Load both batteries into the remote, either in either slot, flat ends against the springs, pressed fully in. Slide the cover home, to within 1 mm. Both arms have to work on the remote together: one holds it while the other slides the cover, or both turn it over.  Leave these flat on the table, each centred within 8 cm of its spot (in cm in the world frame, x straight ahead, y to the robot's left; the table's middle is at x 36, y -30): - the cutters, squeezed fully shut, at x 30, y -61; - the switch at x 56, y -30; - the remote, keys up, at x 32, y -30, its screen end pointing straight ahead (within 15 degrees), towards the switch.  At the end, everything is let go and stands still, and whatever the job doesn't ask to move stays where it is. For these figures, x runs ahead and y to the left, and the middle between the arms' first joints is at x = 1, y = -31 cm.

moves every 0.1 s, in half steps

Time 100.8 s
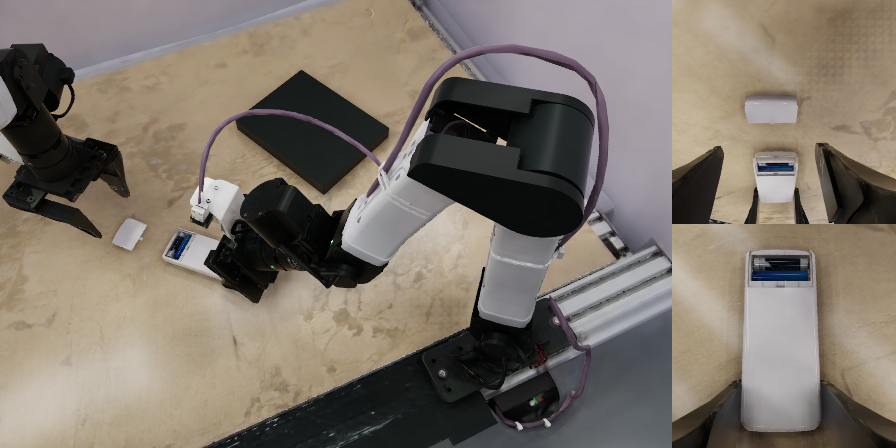C559 R457679345422556528533498594054 L413670360500600497533503594073

L502496501
L502496501
L502496501
L502496501
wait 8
L497516501502500505500
L495532502504500511500
L492544503505500513500
L491540500504500511500
L492532503506500511500
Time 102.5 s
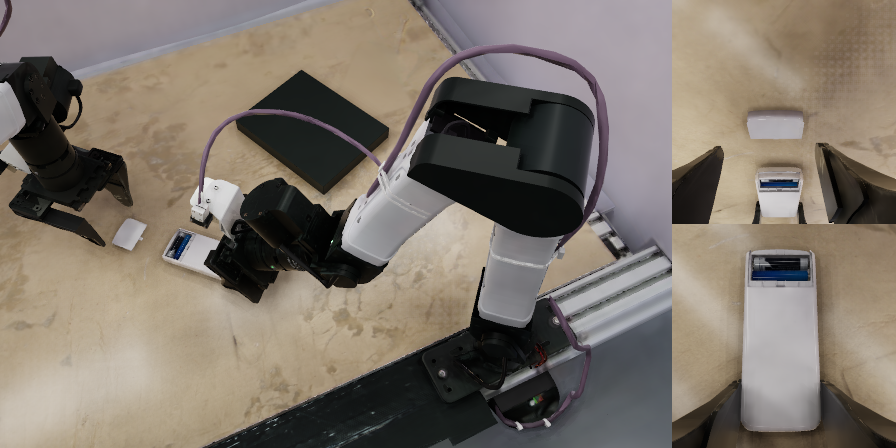C559 R458679345422556528533498594054 L413675360498600497533504594073

L492526507507500510500
L492526503506498511500
L493524501504498511500
L493520501505498509500
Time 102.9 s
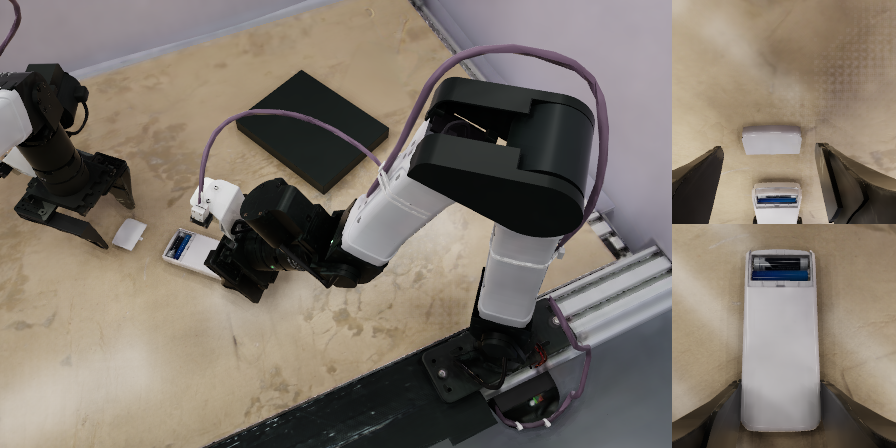C559 R458679345422556528533498594054 L413678360495600498533503594073

L494520499503498508500
L494522499504498506500
L495522498502498505500
L495518498
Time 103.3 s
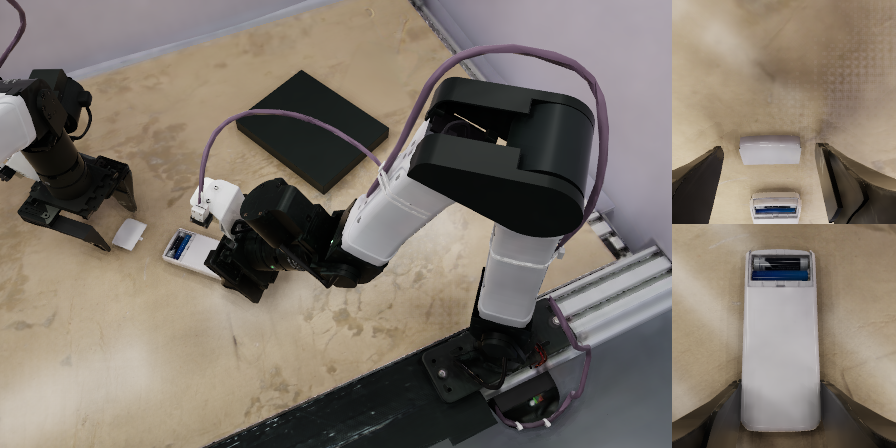C559 R458679345422556528533498594054 L412680361494600499533502594073

L495512498
L495510498
L494512495
L494510493
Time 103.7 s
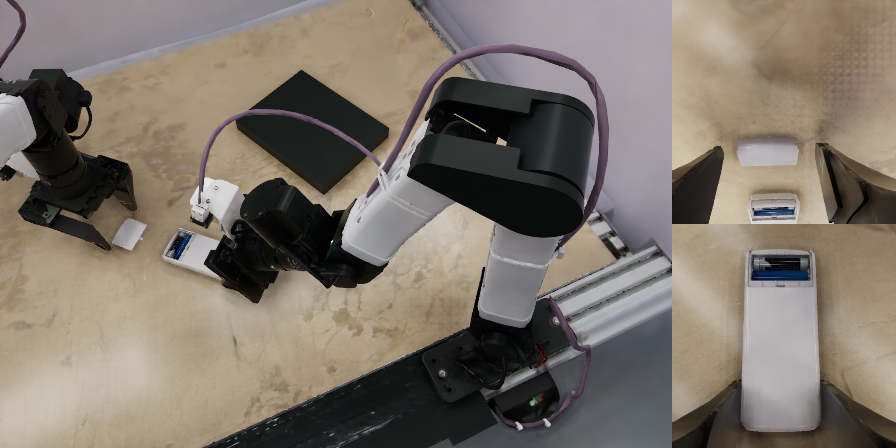C559 R458679345422556528533498594054 L412680361494600500533502594073

L494512493
L496508494
L496502498
hold
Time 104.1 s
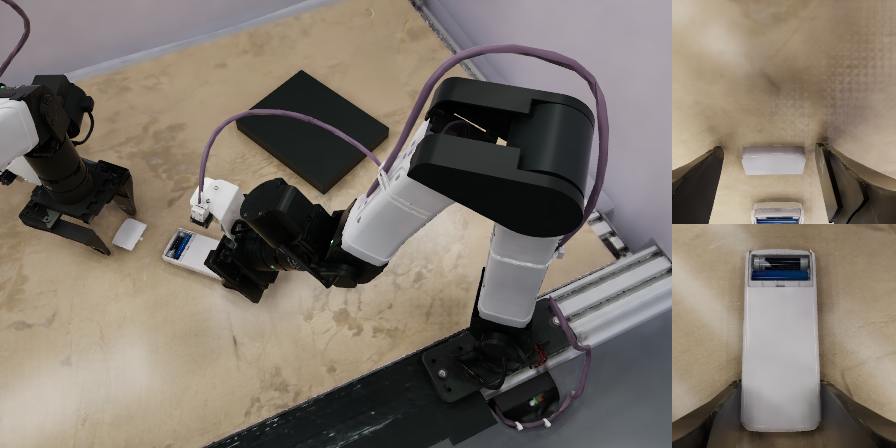C559 R458679345422556528533498594054 L412682360492600499532503595073

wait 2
L503496499
L503496499
L501496498
L500496500
L500496500
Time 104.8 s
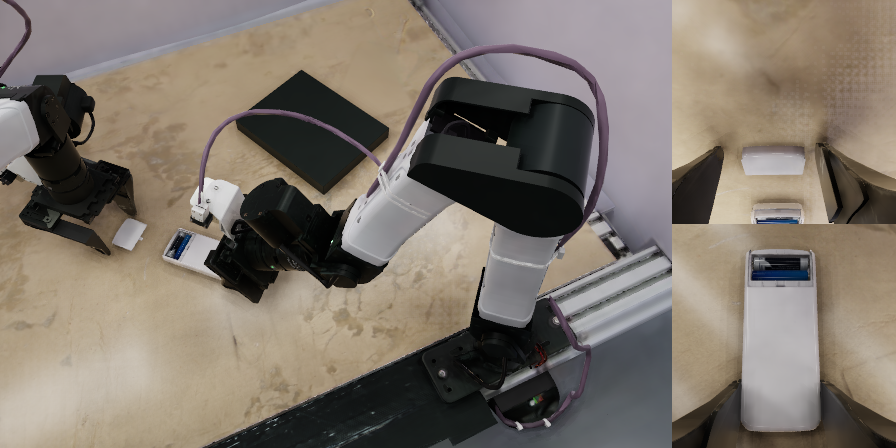C559 R458679345422556528533498594054 L412682360492600499533503595073

hold
hold
hold
L500500500500500500464
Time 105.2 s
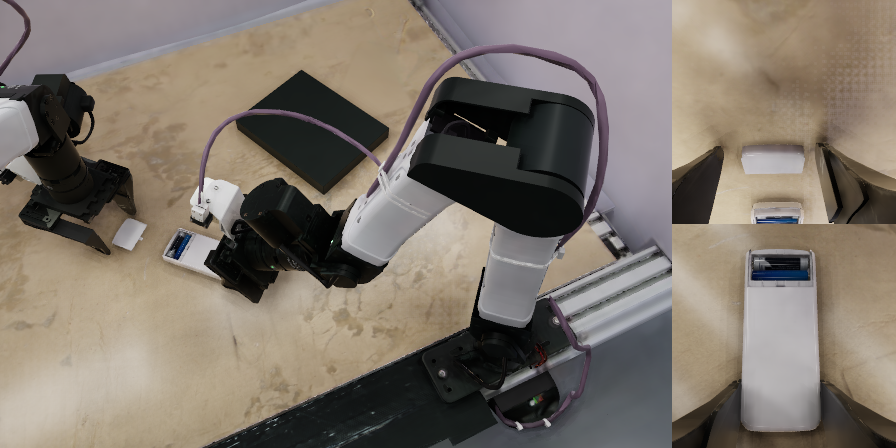C559 R458679345422556528533498594054 L412682360492600500533503595069

L500500500500500500464
L500500500500500500473
L500500500500500500492
L500500500500500500492
L500500500500500500492
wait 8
L500472500
L500446500
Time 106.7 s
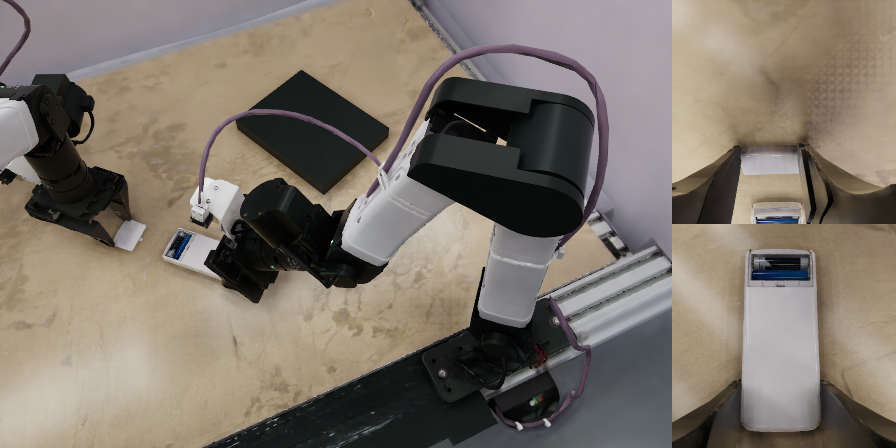C559 R458679345422556528533498594054 L412681360492600499533503595046

L504424502
L506410505
L524428495500502496490
L541454481493502490490
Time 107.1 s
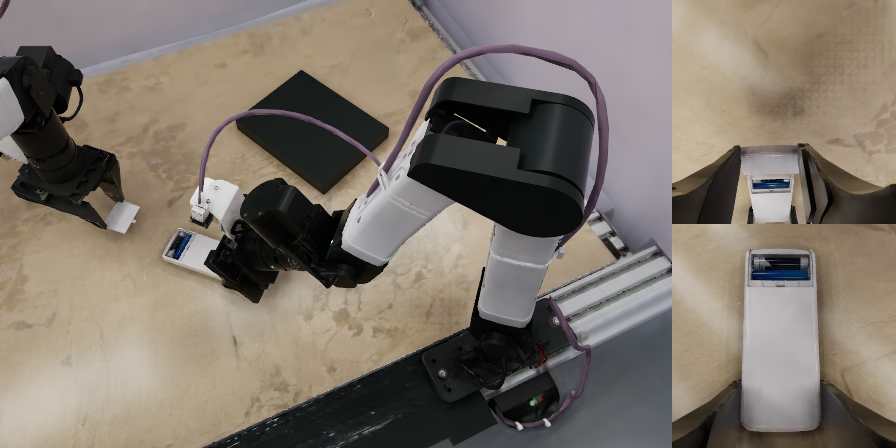C559 R458679345422556528533498594054 L413670362492600502533500594046

L559480472489502486490
L570494472488502482490
L572498475491502481490
L570502476491502481490
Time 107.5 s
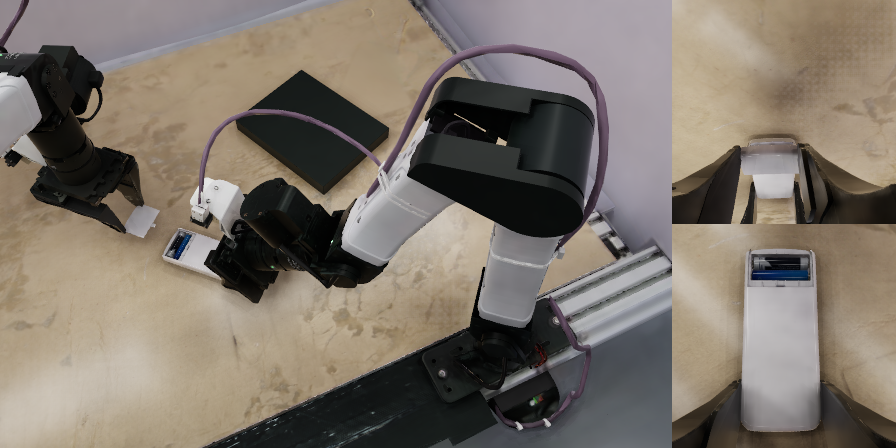C559 R458679345422556528533498594054 L422669358498600499535502594046

L548504480491500485490
L539516482492498488490
L530524483493498492490
L527530484494498493490
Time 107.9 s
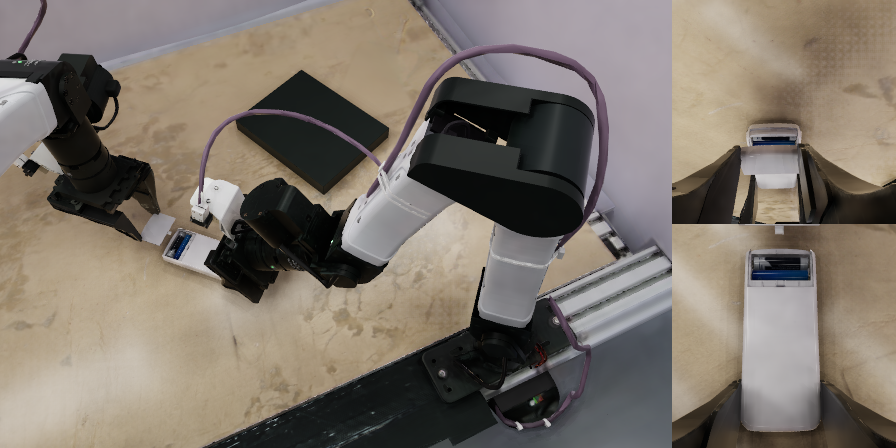C559 R458679345422556528533498594054 L427671356501600495535504594046

L521528492
L521524498
L516520503
L514516504
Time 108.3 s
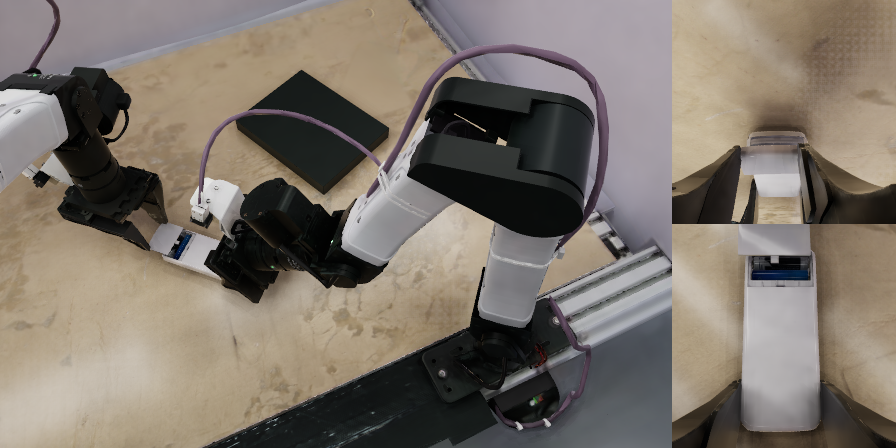C559 R458679345422556528533498594054 L429675355502600495535504594046

L512516503
L510518502
L510518502
L510514502
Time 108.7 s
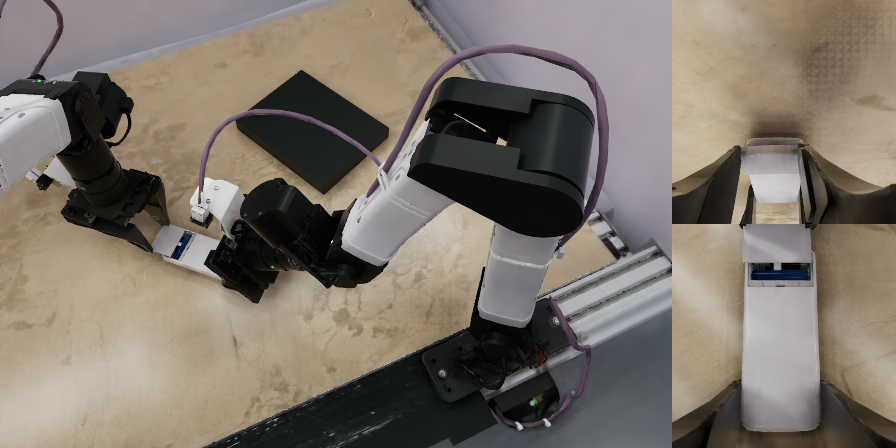C559 R458679345422556528533498594054 L429676355502600496535504594046

L509512500
L510510498
L508510497
L508508497
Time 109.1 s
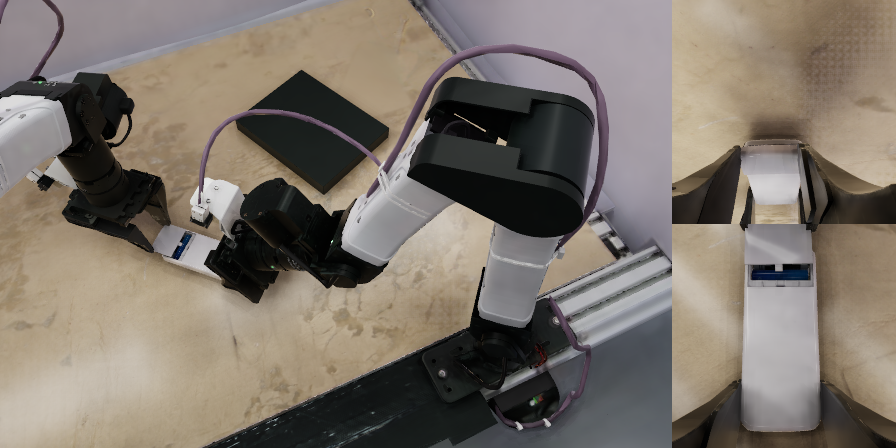C559 R458679345422556528533498594054 L429677355502600496534503594046

L508508497
L508508497
L506508496
L503508497
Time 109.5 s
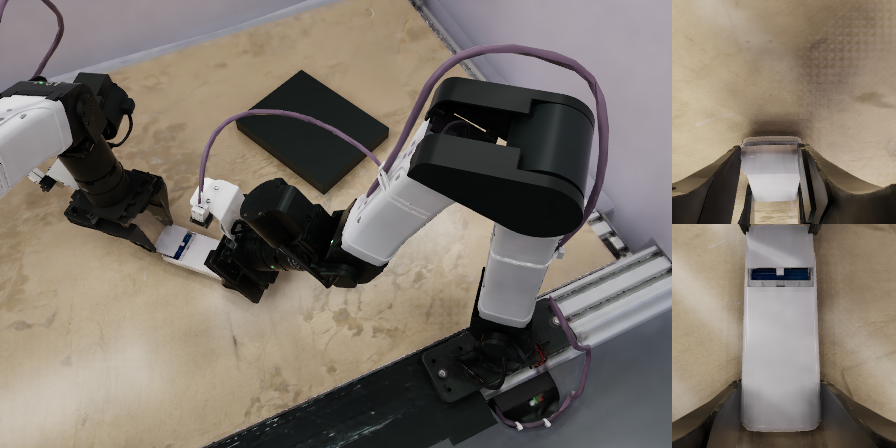C559 R458679345422556528533498594054 L430677355503600496535503594046

L502508496
L499506497
L498506499
L498506499
L498506499
L498506499
L498506499
L498506499
L498506499
L498506499
L498504499
L498504499
hold
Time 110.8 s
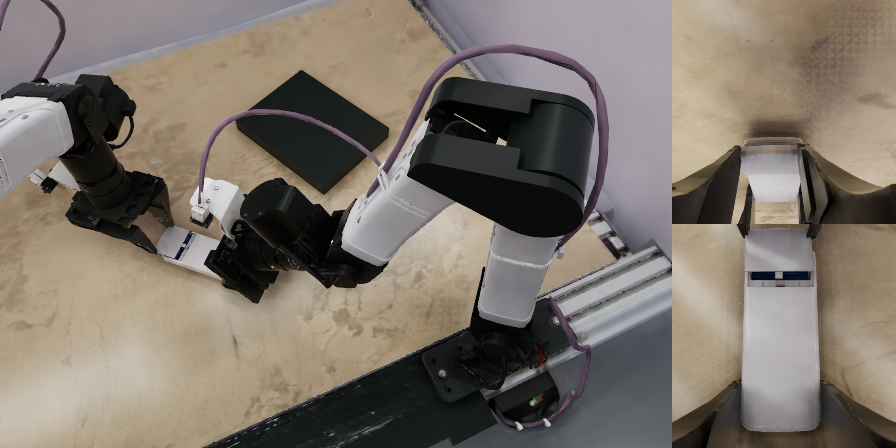C559 R458679345422556528533498594054 L430677355504600495535503594046

hold
hold
hold
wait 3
L502498501502500501515
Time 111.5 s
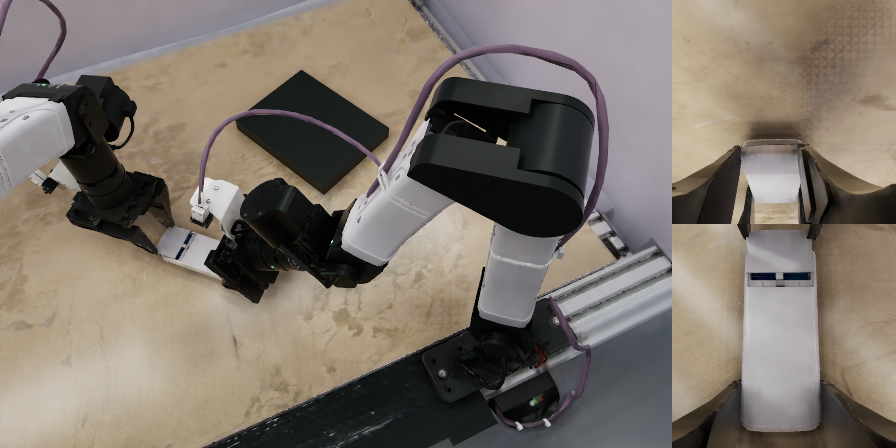C559 R458679345422556528533498594054 L430678355504600495535503594046

L502500501500500500515
L500500500500500500513
hold
hold
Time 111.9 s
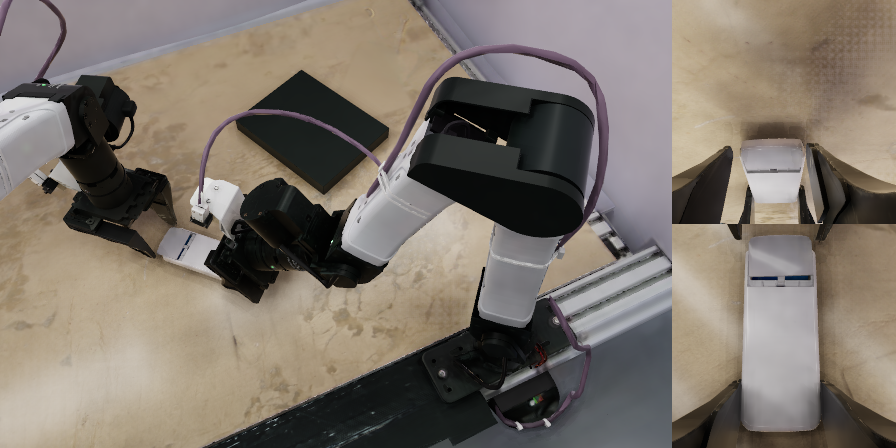C559 R458679345422556528533498594054 L430678355504600495535503594059

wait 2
L499488502505500504500
L498478504507502510500
L498478504506518505500
L500476504509534500500
L499474506511546494495
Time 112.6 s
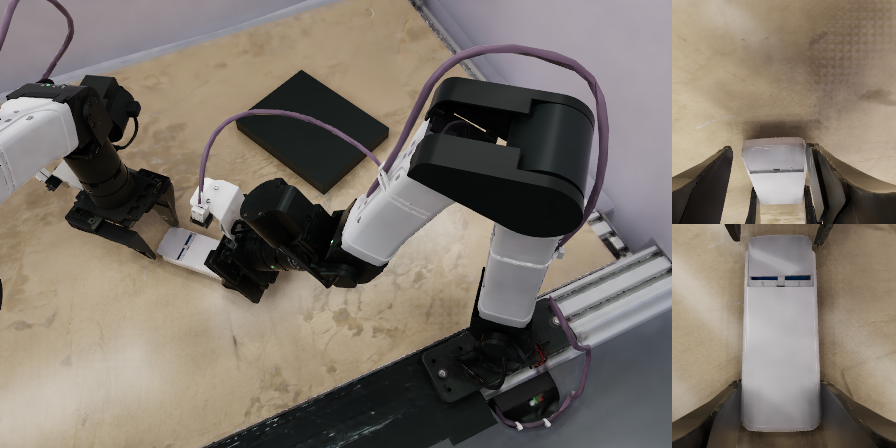C559 R458679345422556528533498594054 L431678354502600495541503591059

L500474509512556492495
L503474512514560489494
L506476516515562487500
L507482514513562486495
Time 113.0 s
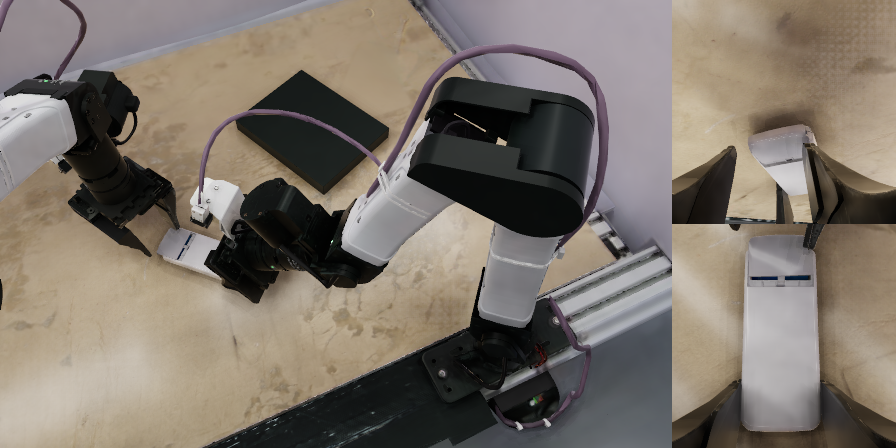C559 R458679345422556528533498594054 L431676354506600497562498578053

L506488511511564485500
L506494511508564486494
L505496509508564486500
L506494507508564486495
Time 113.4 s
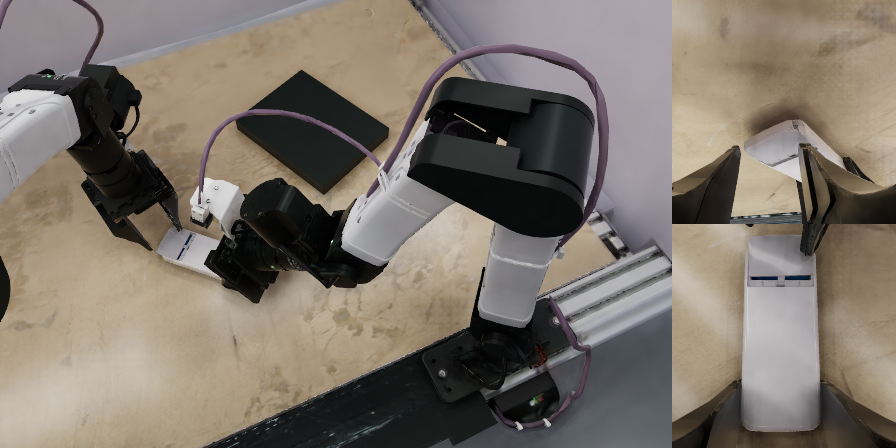C559 R458679345422556528533498594054 L432676355511599499581492558047

L505492504509564484500
L505490504509564484495
L505492504507564484500
L505492502507564485494
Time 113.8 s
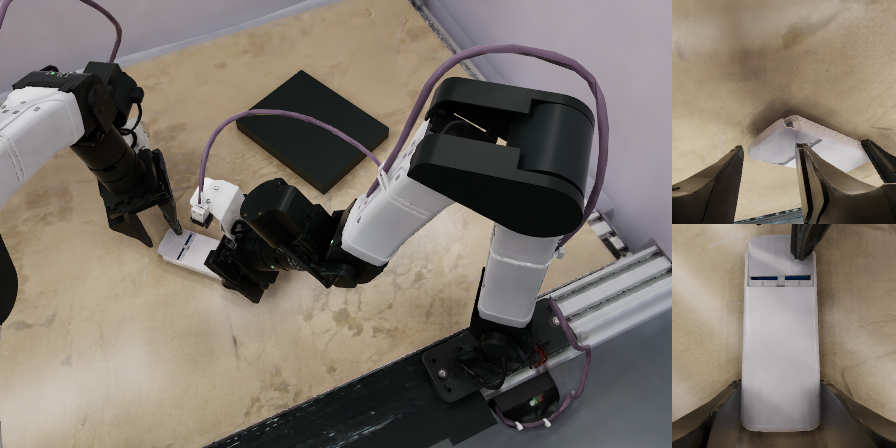C559 R458679345422556528533498594054 L433677356516599498593485533042

L505494502507564485500
L507492499507564484495
L507492499507564484500
L509490500506564483495
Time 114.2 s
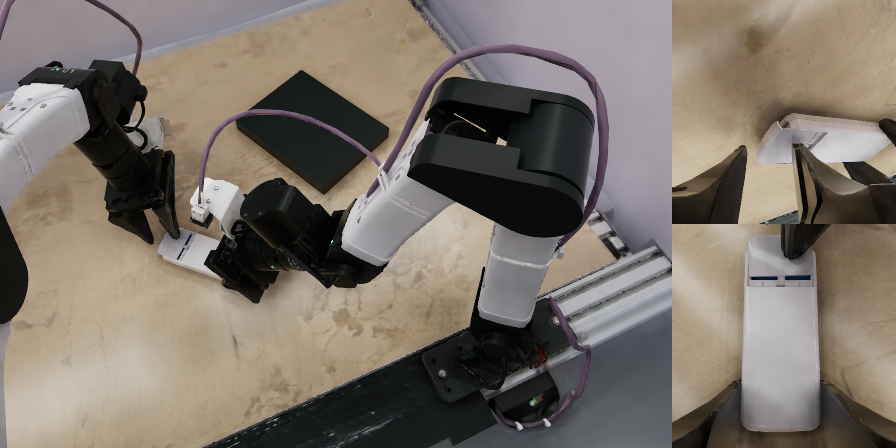C559 R458679345422556528533498594054 L433677356521598495598480507037

L509492500506564483500
L510492498506564483495
L510492493506566483500
L511490494504550486500
